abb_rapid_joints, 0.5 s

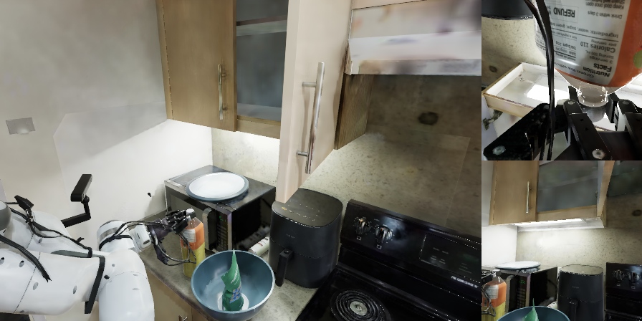R joints -25 -58 96 -158 -66 127 154, 390 199 291, 88 -40 25, 41 91 0, 31. Camera -225 -515 836, 75 57 -33, 61 -79 0
MoveAbsJ [-25.1,-58.1,95.9,-157.9,-66.3,127.4,153.7], vmax, fine, tool0;
g_MoveTo 30.6;

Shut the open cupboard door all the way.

MoveAbsJ [-24.9,-59.7,96.0,-158.0,-65.3,128.5,153.3], vmax, fine, tool0;
g_MoveTo 58.2;
